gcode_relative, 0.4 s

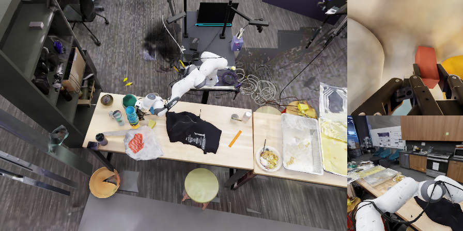R 471 -709 46, 17 -45 -88, 91 41 -4, 28. Camera 1412 -373 1897, -47 0 -88, 0 100 0

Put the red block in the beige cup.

G91 G1 X-7.5 Y20.9 Z53.2 A-0.1 B0.0 C0.1 S0.4
